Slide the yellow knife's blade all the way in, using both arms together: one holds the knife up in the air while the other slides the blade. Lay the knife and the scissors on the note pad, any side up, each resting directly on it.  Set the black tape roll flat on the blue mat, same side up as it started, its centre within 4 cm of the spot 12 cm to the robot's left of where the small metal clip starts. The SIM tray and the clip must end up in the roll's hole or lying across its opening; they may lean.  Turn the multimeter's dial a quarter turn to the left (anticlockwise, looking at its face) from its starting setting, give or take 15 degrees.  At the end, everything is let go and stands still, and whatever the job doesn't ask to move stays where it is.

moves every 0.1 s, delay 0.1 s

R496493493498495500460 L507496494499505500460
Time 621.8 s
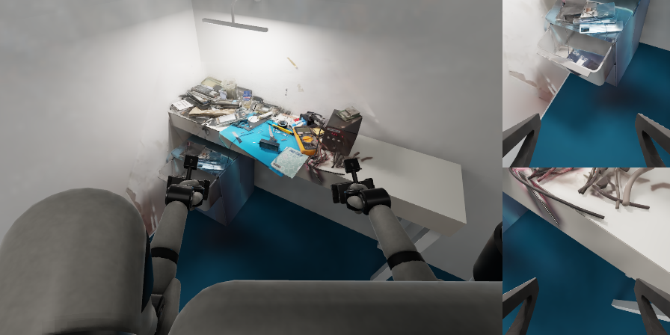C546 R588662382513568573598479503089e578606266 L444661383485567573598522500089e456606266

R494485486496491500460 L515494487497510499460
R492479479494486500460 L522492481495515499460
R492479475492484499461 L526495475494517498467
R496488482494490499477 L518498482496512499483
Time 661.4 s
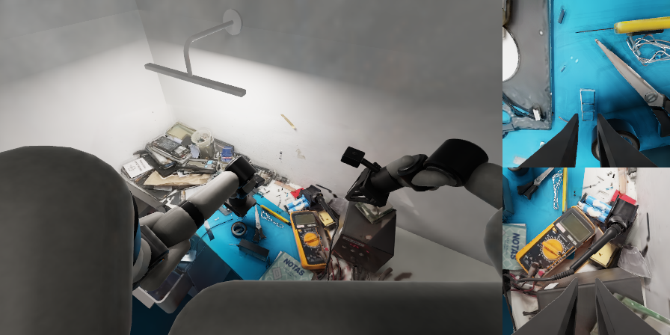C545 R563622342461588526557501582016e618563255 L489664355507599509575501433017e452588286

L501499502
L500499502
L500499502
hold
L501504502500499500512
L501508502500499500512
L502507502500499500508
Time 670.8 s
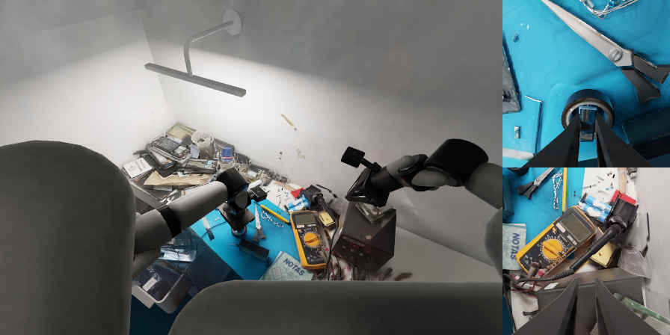C545 R563622342461588526557501582016e618563255 L488664343508599508564500423017e440583283

L500500500500500500510
hold
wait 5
L500486501
L500472501501499500500
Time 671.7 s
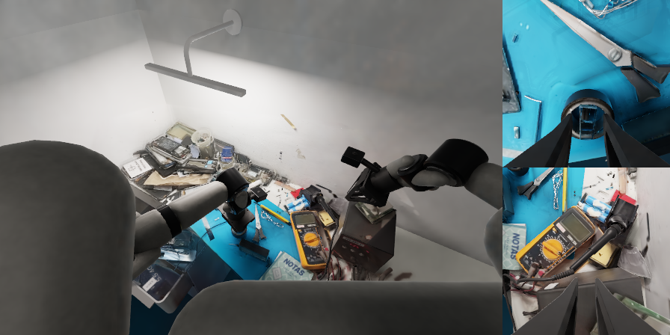C545 R563622342461588526557501582016e618563255 L489664343509599507564500423029e440583283

L505473504505494497500
L508485507508489494500
L510501499507487492500
L515507493506487491500
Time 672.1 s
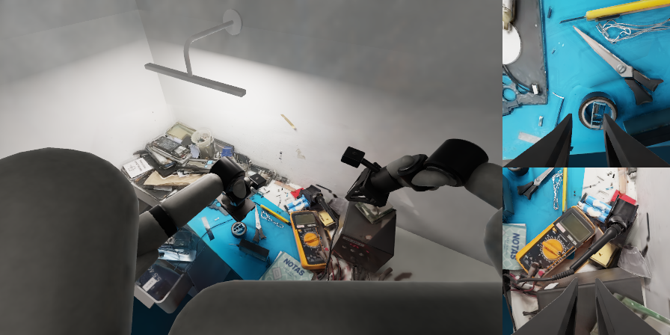C545 R563622342461588526557501582016e618563255 L489655347512598519571505430029e439586279

L518503498508487490500e514528472
L517501502509487490500e516525474
L515502502508487491500
L514501503508486491500
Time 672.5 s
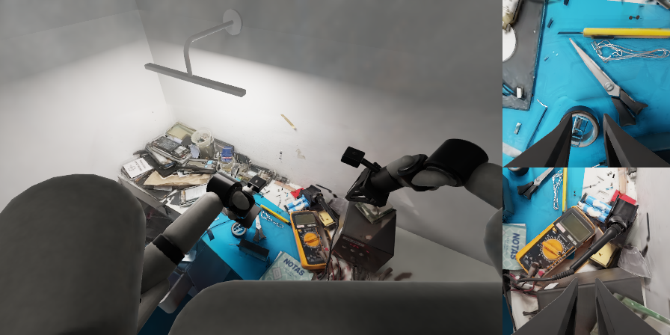C545 R563622342461588526557501582016e618563255 L495656347519593532583502444029e444597268

L514501504509486491500
L512500504509486491500
L509504502506487494500e536520471
L506506501504488497500e541518475
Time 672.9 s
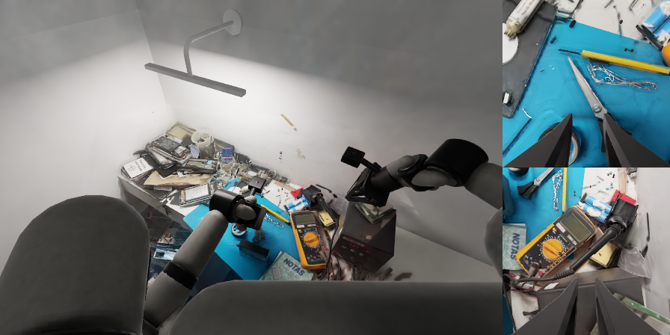C545 R563622342461588526557501582016e618563255 L500657349521586547591499460029e452605258

L507505499501492497500
L505505498500494498500
L499505502500492500500
L499507501500492500500e529506490
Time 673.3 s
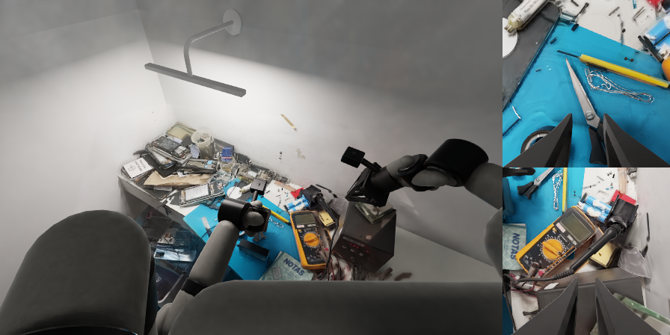C545 R563622342461588526557501582016e618563255 L503658349519584551595497469029e463609252

L500509499499492500500e532506488
L503509497499491499500
L501505498499494499500
L498504498499497500500
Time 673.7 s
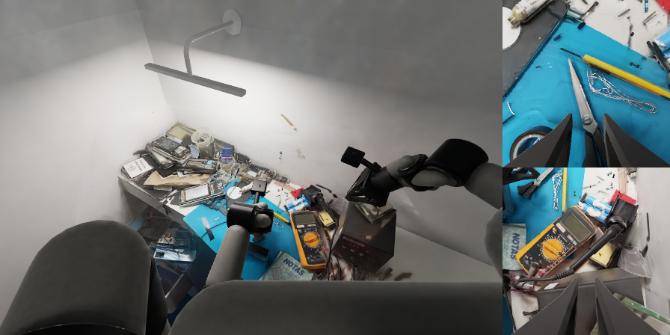C545 R563622342461588526557501582016e618563255 L504660349514584553598497479029e473611249

L496502499e508501496
L496503499e507501496
L498503498
L497502498
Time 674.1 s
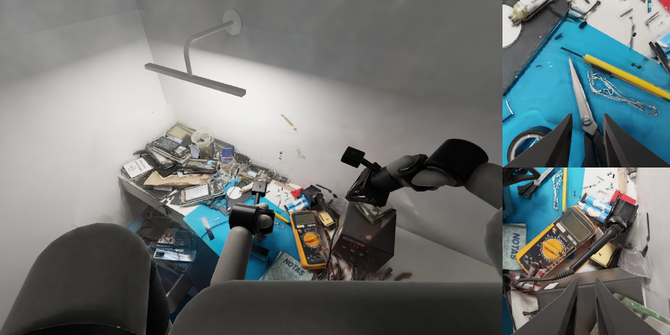C545 R563622342461588526557501582016e618563255 L503661350513584553598498480029e475611248

L497501499
L498501499
hold
hold
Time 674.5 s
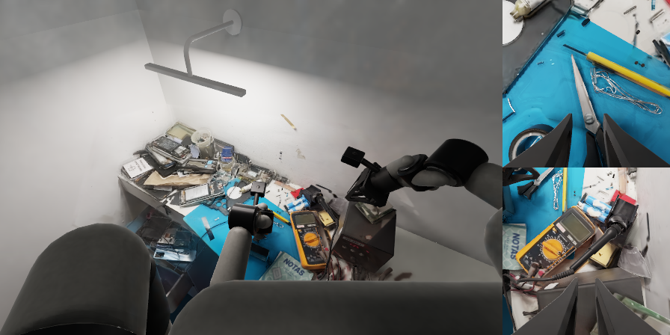C545 R563622342461588526557501582016e618563255 L503661349513584553598497481029e475611248

hold
hold
hold
hold
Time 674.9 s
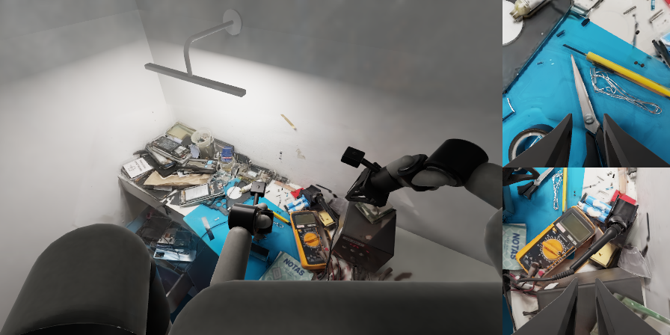C545 R563622342461588526557501582016e618563255 L503661349513584552598497481029e475611248

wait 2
L500505502502499500500
L500510505504498499500
L501510504504498499500
L501510501503498499500e509501493
Re500500500 L501505501e505500497
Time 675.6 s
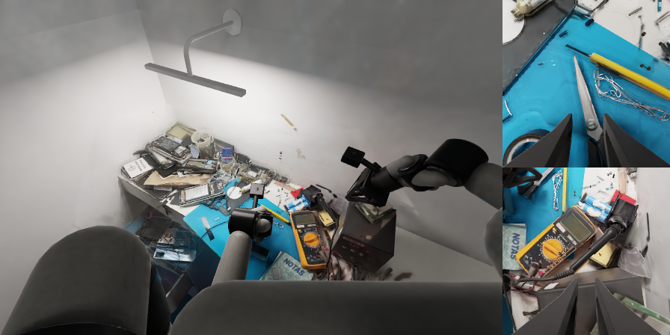C545 R563622342461588526557501582016e618563255 L502664350512582556598497483029e476611247

L502507500502498499500
L501505501
L500507500502499500500
L500508500502498500500
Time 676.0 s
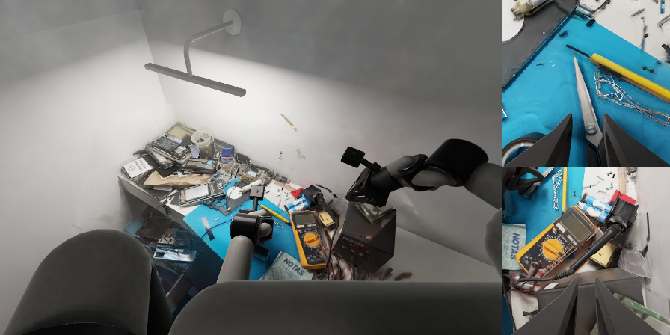C545 R563622342461588526557501582016e618563255 L503666351512580558599497484029e478611245

L500507500
L500508499
L500506501
L500504501
